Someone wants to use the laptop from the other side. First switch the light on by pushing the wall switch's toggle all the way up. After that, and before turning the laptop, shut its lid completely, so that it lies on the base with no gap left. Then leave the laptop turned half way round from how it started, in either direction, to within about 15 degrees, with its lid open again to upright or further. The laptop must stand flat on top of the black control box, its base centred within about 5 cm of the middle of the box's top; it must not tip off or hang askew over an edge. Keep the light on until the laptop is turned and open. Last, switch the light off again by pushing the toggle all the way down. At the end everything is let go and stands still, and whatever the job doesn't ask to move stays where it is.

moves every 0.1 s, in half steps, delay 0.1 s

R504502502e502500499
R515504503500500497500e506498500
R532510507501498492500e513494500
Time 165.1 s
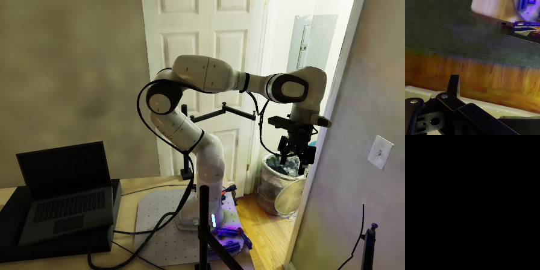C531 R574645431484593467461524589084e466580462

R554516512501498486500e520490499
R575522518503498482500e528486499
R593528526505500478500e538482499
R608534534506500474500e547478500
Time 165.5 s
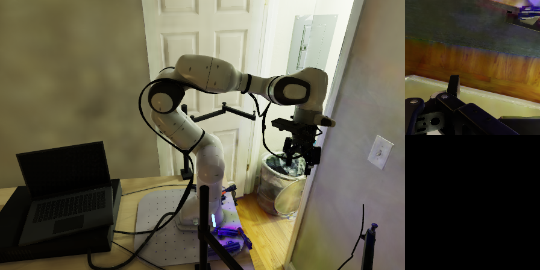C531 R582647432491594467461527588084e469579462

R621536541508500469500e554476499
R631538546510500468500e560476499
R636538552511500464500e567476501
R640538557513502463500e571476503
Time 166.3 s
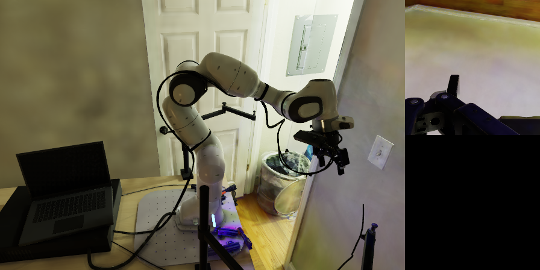C531 R622656445528593478470531590084e486573462

R631528567523506459500e585488504
R622524567525506458500e586490506
R614520563526506460500e586494506
R604516561526508460500e583496505
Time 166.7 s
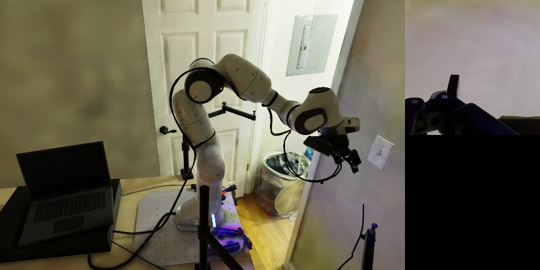C531 R641660455549586487478526594084e498571462

R595514556527508461500e583500505
R585510554529508463500e579502506
R574508547527508464500e576506506
R565504542524508466500e570508506
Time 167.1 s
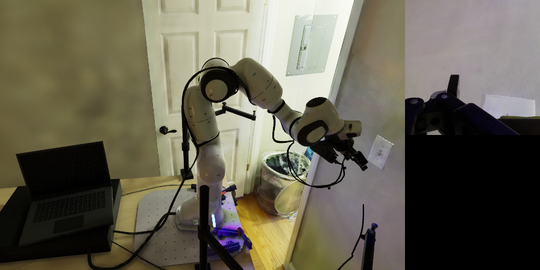C531 R656661463566575496486517597084e510571463

R554502536524508469500e565508505
R544500531521506472500e559510505
R537500521521506475500e554510504
R529500515517506477500e545510504
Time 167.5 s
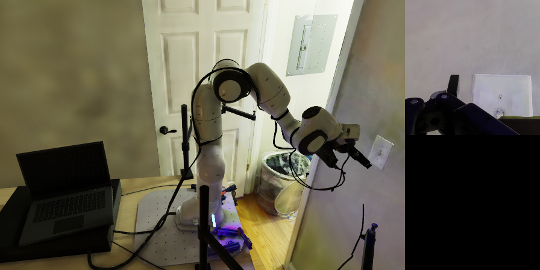C531 R664661469577564502491508599084e519572464

R522500510514506483500e537508503
R515498508512504487500e528506502
R510498505508502491500e517504501
R506496500505502493500e510502499
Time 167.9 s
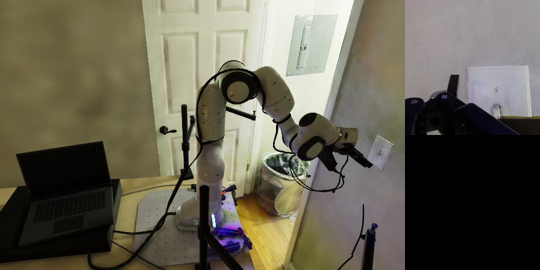C531 R667661471582557505493501600084e525573464

R503498497
hold
hold
hold
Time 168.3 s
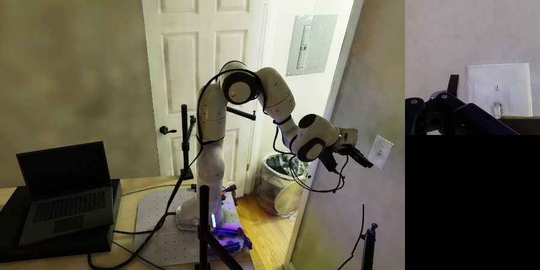C531 R667661471583555505493501600084e526573464

hold
hold
hold
hold
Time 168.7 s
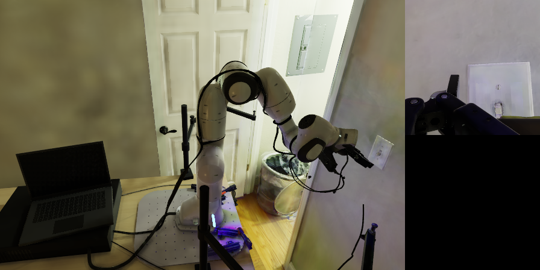C531 R667661471584554505494500600084e526573464

hold
hold
R504500499500500500460
R512502498500500500460
R514504498500500500460
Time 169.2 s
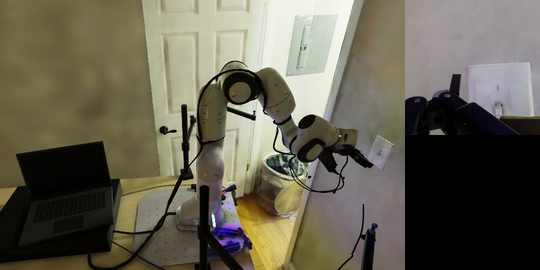C531 R667661471584554505494500600076e526573464

R520502499500500500460
R525500502500500500460
R531496503500500500460
R529496504500500500460
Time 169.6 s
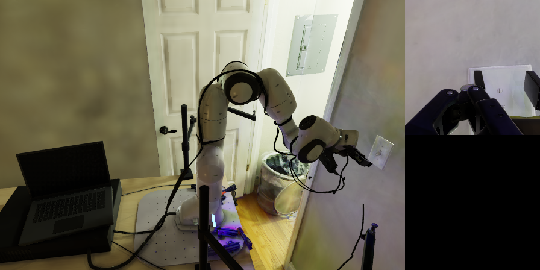C531 R668662471584555505494500600037e527574464

R531496505500500500467
R531498505498500501477
R529498507498500501487
R531498508
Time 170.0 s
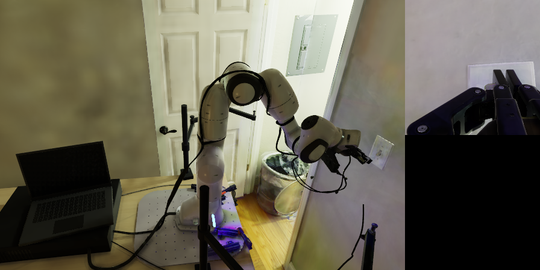C531 R671661471584554505494499600002e529574464

R531500508
R531500508
R531500508494498502500
R531500508494498502500
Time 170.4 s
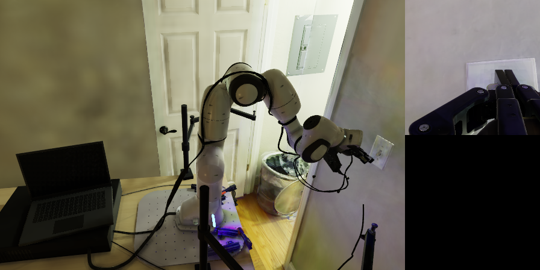C531 R673661472584554505495498600000e531575465

R531500508494496502500
R528500508494496502500
R528502505494496502500
R526502506495496504500
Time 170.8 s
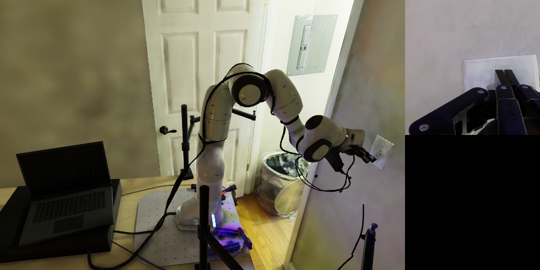C531 R676661473585553505495497600000e533576465

R526502506494496505500
R526500506494496505500
R525500505494496505500
R500500500500500500500
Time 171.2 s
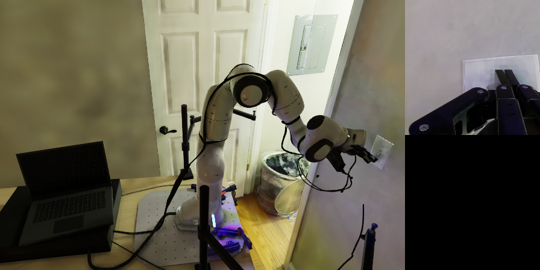C531 R677661473584553505495497600000e534576465

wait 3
R500494500497498503500
R500488500493496504500
R500482500493496504500
R500476500493496504500
R500468500493496504500
R500464500493496504500
R499464498493496504500
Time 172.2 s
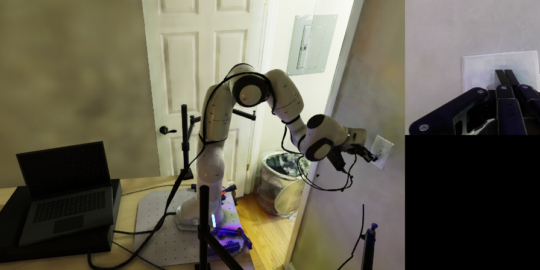C531 R677660473585553505495498600000e533576465

R500466497495498504500
R500470497495498504500
R503468497
R503464497
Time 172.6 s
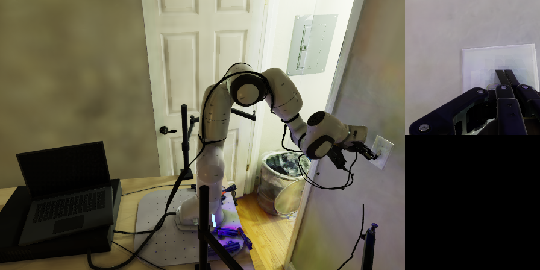C531 R677658473584554505494499600000e531575465

R505462496
R505460496
R506458498
R506458498
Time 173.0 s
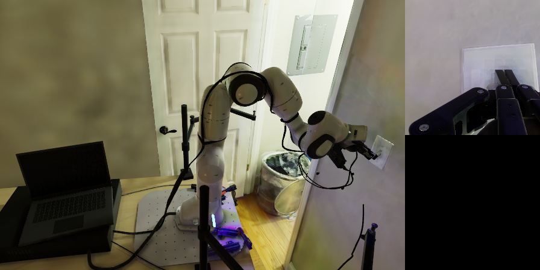C531 R676658473584555506494499600000e531575465

R507460496
R509460498
R509462498
R509462498
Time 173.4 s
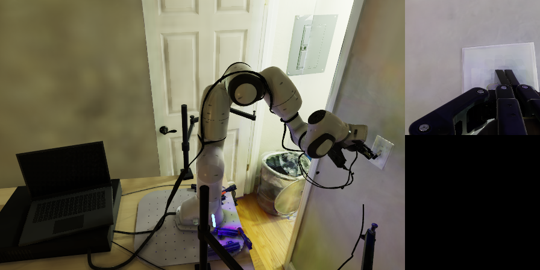C531 R676657473583555506494499600000e530575465

R509464498
R510472499
R507484499
R507484499
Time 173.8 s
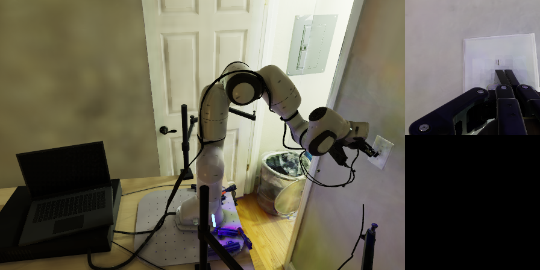C531 R676655473583556505494500600000e528574464

R507484499
R507484499
R507484499
R493494498500500497540
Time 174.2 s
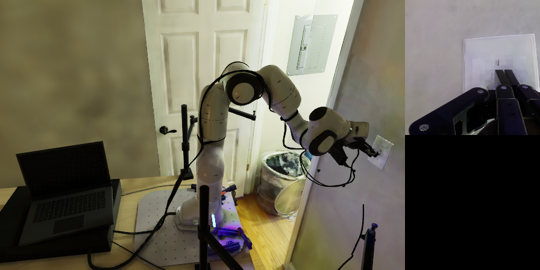C531 R676655473583556505494500600000e528574464

R479504494500500497540
R458498488500500497540
R442494478500502497540
R412478486500496506540
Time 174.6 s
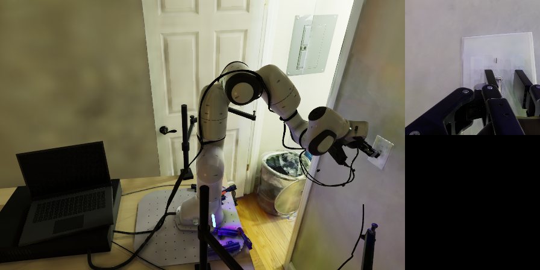C531 R676653473584554505493500600025e526574464

R400484496498494513540
R393500504498492520540e393486442
R385492540501490528535e375492417
R378482582500484534527
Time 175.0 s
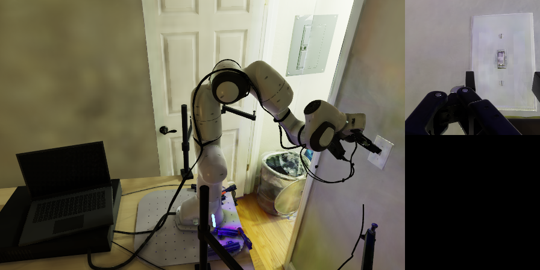C531 R669643470584554506491504600061e516572460

R375474625503480537518
R373470644501476538508
R368472654497472539500
R368472659494468542500
